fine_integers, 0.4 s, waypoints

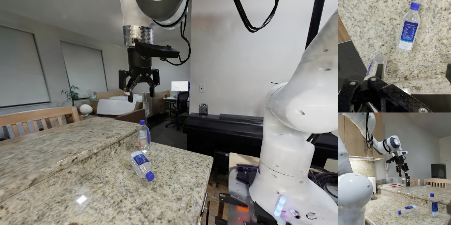R 450 89 330, 14 -15 -98, 31 94 -10, 88. Camera 167 445 387, 42 -87 -24, -90 -43 -2
44957,8854,32987,4630,29366,-1844,8760

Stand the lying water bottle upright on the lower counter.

46673,8494,14759,7410,28846,-677,8760
